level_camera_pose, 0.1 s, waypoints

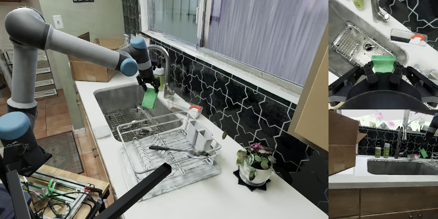R -76 521 1097, 17 97 18, 88 -7 -47, 63. Camera 703, 0 51 86, 100 0 0
R481630524517597518588493453063

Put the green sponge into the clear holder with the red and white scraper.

R511628524527589536580499441023
